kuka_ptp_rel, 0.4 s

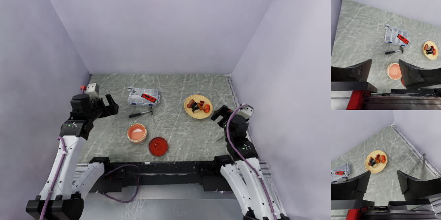R joints 8 28 32 -26 23 27, 237 -321 205, 90 -26 -34, -37 -88 -29, 87. L joints 0 49 50 -34 6 -13, 276 276 229, 84 -12 -52, 2 -97 25, 87. Camera -122 8 857, 52 -3 -85, -2 -100 2

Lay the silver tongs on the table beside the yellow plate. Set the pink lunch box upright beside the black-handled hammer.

R: PTP_REL {A1 -11.76, A2 5.20, A3 2.20, A4 -5.43, A5 -6.52, A6 -1.35}
L: PTP_REL {A1 -3.45, A2 6.29, A3 5.00, A4 -9.14, A5 -0.45, A6 6.05}
L: GRIP(40.3)
